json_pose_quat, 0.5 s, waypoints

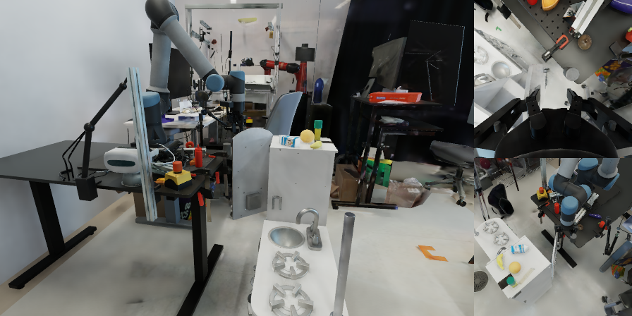R 388 208 695, 0 0 -100, -69 72 0, 58. Camera 642 -1108 974, -18 93 -31, 98 19 0
{"arm": {"position": [0.388, 0.208, 0.695], "rotation": [0.001, 0.374, -0.928, 0.000], "gripper": 0.058}}

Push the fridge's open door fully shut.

{"arm": {"position": [0.454, 0.126, 0.697], "rotation": [0.001, 0.580, -0.815, 0.000]}}
